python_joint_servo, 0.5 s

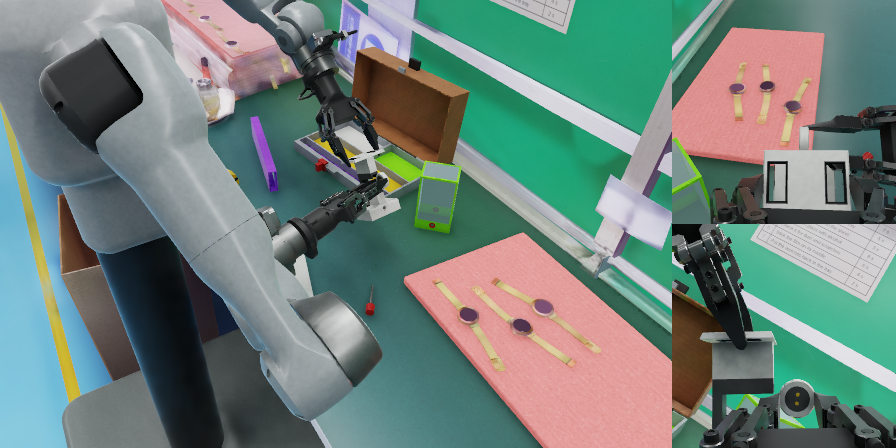R joints -41 42 -63 108 4 -2 79, 418 -101 179, 97 18 15, 7 -84 53, 29. L joints -36 -46 94 -104 -70 5 22, 422 -39 199, 7 -81 -59, -100 -9 1, 70. Camera -64 -776 793, 38 65 -66, 87 -50 0
right.servo_j([-0.713, 0.731, -1.106, 1.893, 0.076, -0.027, 1.382])
right.gripper.move(0.029)
left.servo_j([-0.632, -0.799, 1.641, -1.815, -1.217, 0.093, 0.380])
left.gripper.move(0.070)

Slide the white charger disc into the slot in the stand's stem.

right.servo_j([-0.817, 0.757, -0.995, 1.875, 0.024, -0.037, 1.331])
right.gripper.move(0.015)
left.gripper.move(0.055)
